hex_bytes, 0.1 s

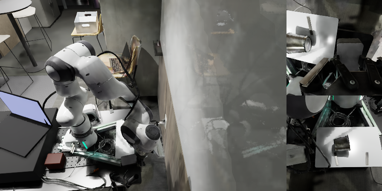R -36 968 505, -22 96 16, 20 21 -96, 45. Camera 1103, 0 69 73, 100 0 0

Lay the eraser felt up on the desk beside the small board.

80D8518F27A67E085CF3A
